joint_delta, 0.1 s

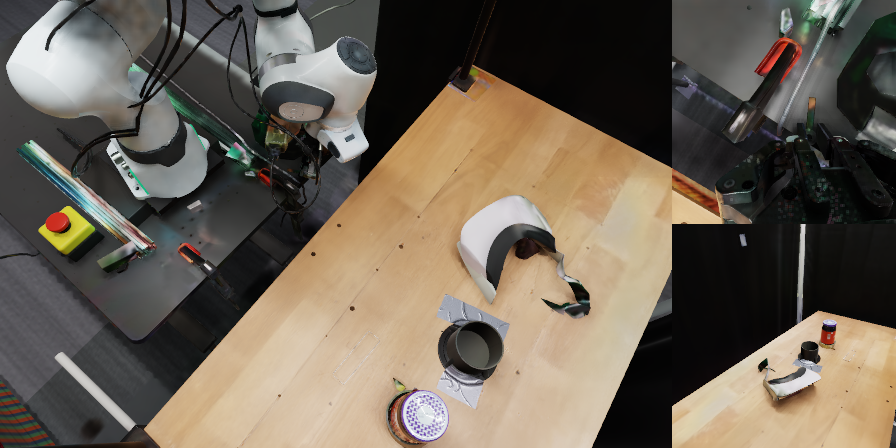R joints 19 13 22 -163 -10 159 15, 181 199 -4, -24 -16 -96, -58 81 0, 18. Camera 581 -147 785, -30 33 -90, 74 67 0

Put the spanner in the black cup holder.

R490482515499520483485482
